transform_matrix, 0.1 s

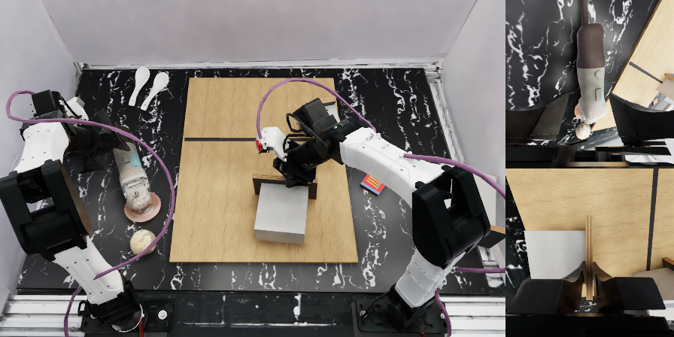R 298 -57 100, 7 57 -82, 99 -14 -1, 13. L 371 385 91, 49 -21 -85, 38 -83 42, 86. Camera -185 28 953, 51 0 -86, 0 -100 0
right matrix: 0.123 0.990 0.073 0.298 0.810 -0.143 0.569 -0.057 0.574 -0.011 -0.819 0.100; gripper: 0.013
left matrix: 0.788 0.378 0.485 0.371 0.524 -0.826 -0.207 0.385 0.322 0.418 -0.849 0.091; gripper: 0.086

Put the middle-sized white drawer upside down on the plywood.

right matrix: 0.059 0.996 0.062 0.302 0.759 -0.086 0.646 -0.036 0.649 0.009 -0.761 0.122; gripper: 0.000
